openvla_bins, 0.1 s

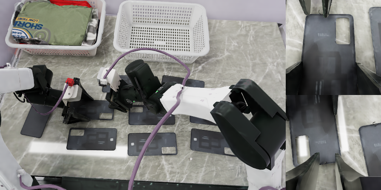R -108 24 731, -85 11 52, 17 -88 45, 25. L -189 47 742, 91 21 37, -2 89 -45, 76. Camera 702, 0 -46 -89

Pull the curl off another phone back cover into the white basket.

128 128 128 128 128 128 72 128 128 128 128 128 128 188
